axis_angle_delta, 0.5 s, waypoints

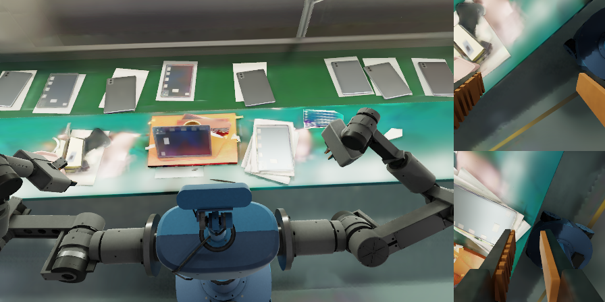R 304 -406 287, 17 0 -99, -92 -35 -16, 17. L 228 488 353, 31 -5 -95, -63 -76 -16, 68. Camera -167 -20 1159, 50 -2 -87, -4 -100 -1

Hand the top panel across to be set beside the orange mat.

right position: 8.9 9.7 -7.3; rotation: 0.08 0.40 -0.91 24.6; gripper: 1.1
left position: 0.0 0.0 0.0; rotation: 0.93 0.00 -0.36 0.1
